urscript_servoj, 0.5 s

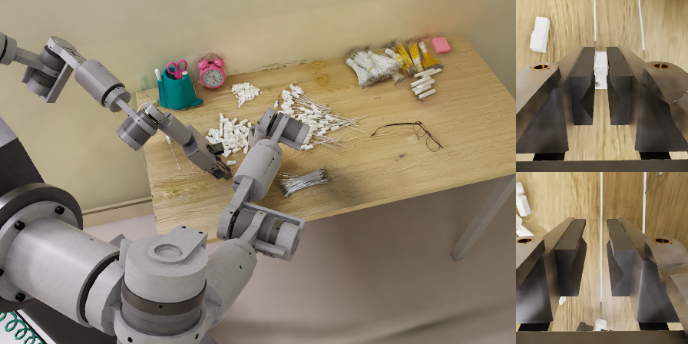R joints 149 -100 -89 -26 14 63 45, 565 -9 33, 20 31 -93, -35 -86 -36, 14. L joints 43 94 -14 -67 -19 67 -70, 478 30 30, 42 -17 -89, -38 -92 -1, 7. Camera -33 -652 1188, 40 43 -81, 73 -68 0
servoj([2.6015, -1.7469, -1.5620, -0.4454, 0.2484, 1.0996, 0.7851]) # right
rq_move(208) # right
servoj([0.7474, 1.6429, -0.2428, -1.1645, -0.3392, 1.1767, -1.2257]) # left
rq_move(230) # left

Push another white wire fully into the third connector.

servoj([2.5945, -1.7455, -1.6294, -0.4543, 0.2918, 1.0936, 0.8150]) # right
rq_move(201) # right
servoj([0.7517, 1.6421, -0.2390, -1.1606, -0.3316, 1.1670, -1.2311]) # left
rq_move(255) # left
